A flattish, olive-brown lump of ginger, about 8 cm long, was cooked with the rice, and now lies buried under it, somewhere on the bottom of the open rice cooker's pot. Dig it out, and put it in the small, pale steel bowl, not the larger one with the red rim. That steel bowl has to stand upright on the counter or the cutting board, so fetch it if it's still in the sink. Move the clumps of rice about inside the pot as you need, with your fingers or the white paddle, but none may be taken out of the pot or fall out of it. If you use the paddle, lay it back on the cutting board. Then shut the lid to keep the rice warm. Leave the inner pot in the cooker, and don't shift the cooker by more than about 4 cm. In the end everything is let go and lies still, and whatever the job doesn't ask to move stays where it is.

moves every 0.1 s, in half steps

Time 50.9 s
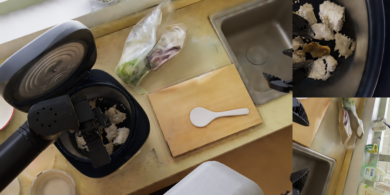C572 R591720350442557559570497571092e598716243 L459751303497600507407500463048e412661236

hold
L498506499
L500512500
L499516497
L498518495
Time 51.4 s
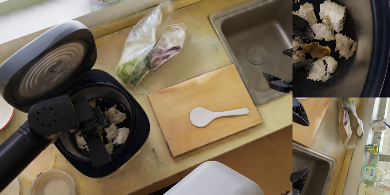C572 R591720350442557559570497571092e598716243 L459752304498600507407501463046e412662236

L498520495
L497522492
L495524491
L500500500500500500500
L500500500
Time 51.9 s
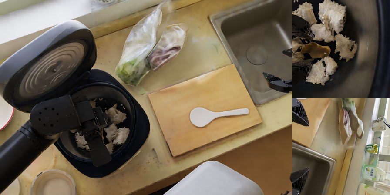C572 R591720350442557559570497571092e598716243 L460753305499600508407502463046e413662236

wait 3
L500500496
L499498491497498503500
L499498491497498503460
L502500494497500501460
L503500497498500499463
L503500499500500500463
